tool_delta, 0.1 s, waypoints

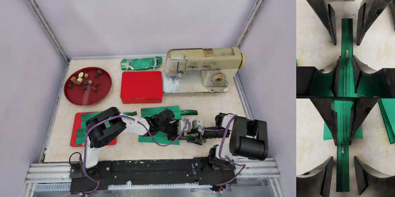R 198 932 316, -90 43 8, 8 -1 100, 41. L 160 928 321, 85 51 -9, -10 -1 -100, 22. Camera 954, -2 86 51, 100 2 0

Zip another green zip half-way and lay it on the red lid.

R503499502500502502501 L500499505501501499501
